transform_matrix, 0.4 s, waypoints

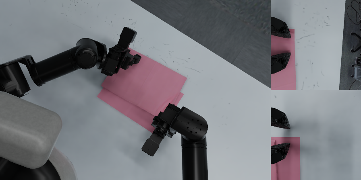R 371 -230 12, 0 0 -100, -3 100 0, 35. L 572 55 13, 58 2 -82, 6 -100 2, 36. Camera 170 -241 1215, 22 16 -96, 58 -82 0
right matrix: -0.999 -0.032 -0.002 0.371 -0.032 0.999 0.002 -0.230 0.002 0.002 -1.000 0.012; gripper: 0.035
left matrix: 0.816 0.058 0.576 0.572 0.060 -0.998 0.015 0.055 0.575 0.022 -0.818 0.013; gripper: 0.036

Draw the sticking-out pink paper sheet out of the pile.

right matrix: -0.999 -0.033 -0.002 0.371 -0.033 0.999 0.000 -0.230 0.002 0.000 -1.000 0.012
left matrix: 0.815 0.056 0.576 0.572 0.056 -0.998 0.018 0.055 0.576 0.018 -0.817 0.013; gripper: 0.035
